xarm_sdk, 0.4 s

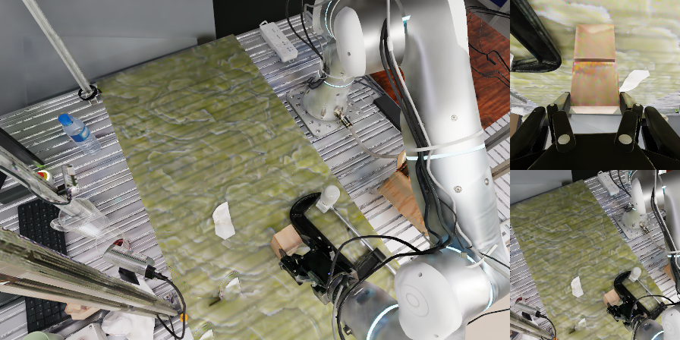R 403 -416 112, -72 -5 -69, 7 -100 -1, 59. Camera 499 -614 894, -38 25 -89, 48 88 4
arm.set_servo_cartesian([403.0, -415.7, 111.8, -179.2, 46.2, 4.8])
arm.set_gripper_position(526)

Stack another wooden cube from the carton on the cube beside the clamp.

arm.set_servo_cartesian([403.4, -415.1, 108.4, -179.0, 46.2, 4.9])
arm.set_gripper_position(714)
